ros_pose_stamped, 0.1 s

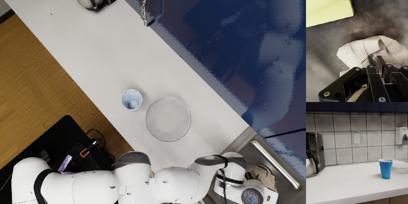R 623 -556 -50, 31 -22 -93, 37 93 -10, 12. Camera 356 -176 1174, 15 18 -97, 74 -68 -1
pose: {position: {x: 0.6226, y: -0.5557, z: -0.0500}, orientation: {x: 0.175, y: 0.966, z: -0.081, w: 0.173}}
gripper: {position: 0.0117}

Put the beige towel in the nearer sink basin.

pose: {position: {x: 0.6227, y: -0.5544, z: -0.0475}, orientation: {x: 0.175, y: 0.966, z: -0.081, w: 0.173}}
gripper: {position: 0.0001}
